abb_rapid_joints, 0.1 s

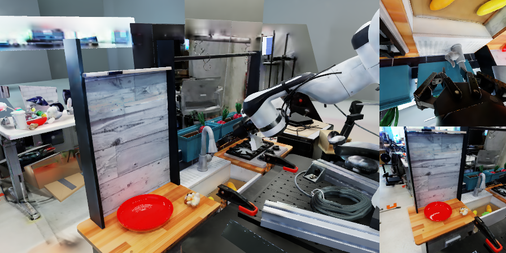R joints -79 91 52 -97 -19 177 -68, 664 -259 213, 72 32 -61, -27 95 18, 50. Camera 34 590 635, 65 -70 -30, -73 -68 0
MoveAbsJ [-79.3,91.3,52.3,-96.8,-19.0,177.4,-67.5], vmax, fine, tool0;
g_MoveTo 50.3;

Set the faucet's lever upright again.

MoveAbsJ [-77.7,92.9,51.3,-94.3,-18.4,176.2,-67.3], vmax, fine, tool0;
